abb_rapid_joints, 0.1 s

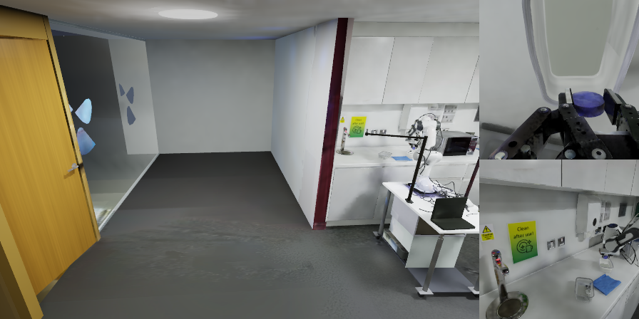R joints -10 16 -12 -114 -17 148 48, 621 -280 94, 23 -33 -92, 84 55 1, 39. Camera -2469 1889 1141, 93 0 -36, 0 -100 0
MoveAbsJ [-10.4,16.1,-12.0,-113.9,-16.8,148.4,48.4], vmax, fine, tool0;
g_MoveTo 38.6;

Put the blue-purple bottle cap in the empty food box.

MoveAbsJ [-11.0,17.9,-12.2,-112.1,-17.6,149.3,47.4], vmax, fine, tool0;
g_MoveTo 0.0;
